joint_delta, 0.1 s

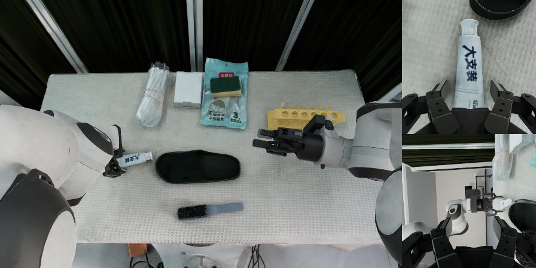R joints -1 26 -18 -134 83 79 -114, 466 -145 189, 14 99 0, -1 0 -100, 60. L joints -18 19 21 -145 -58 154 87, 437 276 21, 7 -25 -96, -97 -24 -1, 62. Camera 186 6 855, 40 1 -92, 5 -100 0

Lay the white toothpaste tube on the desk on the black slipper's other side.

L500500499500500501500496
